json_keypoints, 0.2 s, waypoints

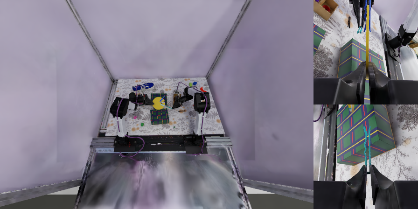R 309 -131 83, -24 93 -29, 72 -3 -69, 7. L 330 62 132, 0 -100 3, -69 2 72, 3. Camera -169 10 958, 50 2 -86, 0 -100 -2
{"right": {"points": [337.6, -241.8, 118.1, 298.9, -130.3, 92.4, 318.7, -131.1, 73.6]}, "left": {"points": [329.0, 181.8, 128.4, 321.6, 62.0, 139.8, 337.5, 61.6, 123.3]}}

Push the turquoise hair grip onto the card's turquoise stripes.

{"right": {"points": [340.6, -234.4, 122.3, 303.0, -122.4, 98.8, 317.2, -122.4, 84.8]}, "left": {"points": [333.9, 176.9, 116.8, 329.5, 57.0, 126.0, 343.5, 57.0, 111.7]}}
